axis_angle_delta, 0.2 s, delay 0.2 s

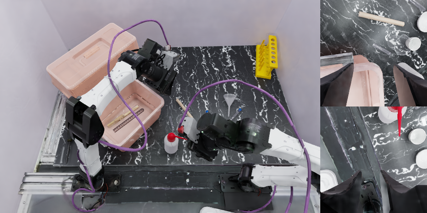R 75 -99 204, 18 52 -83, 94 -33 -1, 29. L 344 22 197, 25 -52 -82, -69 -68 22, 65. Camera -176 11 941, 50 3 -86, 1 -100 -3

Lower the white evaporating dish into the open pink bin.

right position: 0.1 -0.1 0.7; rotation: 0.52 -0.78 -0.35 1.7; gripper: 3.0
left position: -1.8 -5.6 -2.1; rotation: -0.20 0.26 -0.95 12.0; gripper: 5.2
